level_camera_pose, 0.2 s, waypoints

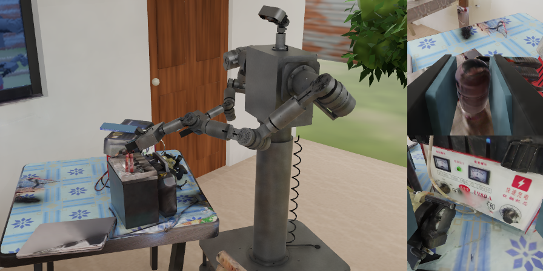R -120 762 2153, -86 37 -37, -39 0 92, 82. L -297 681 1748, -86 47 18, 20 0 98, 20. Camera 956, 0 34 94, 100 0 0
R470690788414537463461500592082 L426670687414547518520500598020

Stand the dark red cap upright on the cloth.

L426670687414547518520500598009
